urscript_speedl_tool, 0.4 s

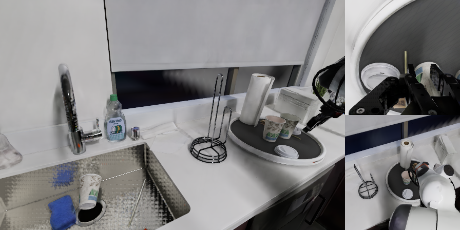R 670 356 710, -20 92 35, -88 -1 -47, 26. Camera 450, 2 40 92, 100 -5 0

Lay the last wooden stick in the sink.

speedl(in_tool([-0.001, -0.004, 0.005, 0.00, 0.00, 0.00]), a=5)
rq_move(175)
